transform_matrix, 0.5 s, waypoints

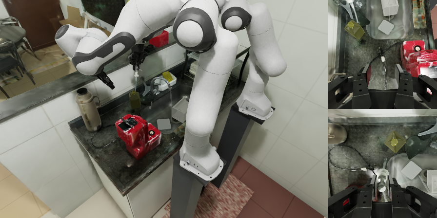R 562 170 356, -2 21 -98, 3 -98 -21, 18. L 454 417 417, 1 -40 -92, -100 2 -2, 40. Camera -295 760 1007, 52 -49 -70, -69 -72 0
right matrix: 0.999 0.028 -0.020 0.562 0.032 -0.978 0.206 0.170 -0.014 -0.207 -0.978 0.356; gripper: 0.018
left matrix: -0.028 -1.000 0.010 0.454 -0.918 0.022 -0.397 0.417 0.396 -0.020 -0.918 0.417; gripper: 0.040

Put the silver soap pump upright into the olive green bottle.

right matrix: 1.000 0.005 -0.002 0.607 0.005 -1.000 -0.002 0.185 -0.002 0.002 -1.000 0.326; gripper: 0.000
left matrix: -0.002 -1.000 -0.006 0.445 -0.940 0.004 -0.340 0.429 0.340 0.005 -0.940 0.416
